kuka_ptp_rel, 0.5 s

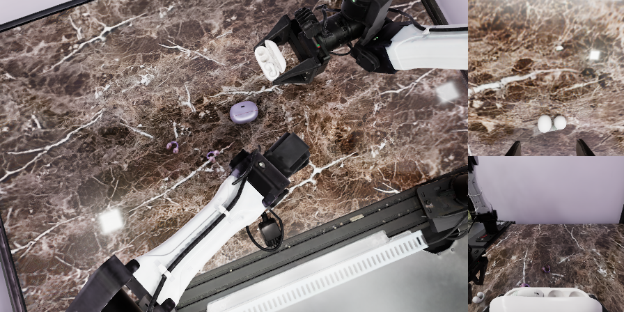R joints 27 116 63 47 -72 -5, 359 -71 189, -9 100 -3, 100 8 -3, 69. L joints -66 121 91 -62 -1 110, 159 40 41, -1 3 -100, -6 100 3, 46. Camera 126 91 766, 17 -7 -98, -37 -93 0

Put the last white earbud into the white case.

R: GRIP(64.0)
L: PTP_REL {A1 0.14, A2 -0.02, A3 -0.48, A4 0.46, A5 0.35, A6 -54.66}
L: GRIP(46.3)
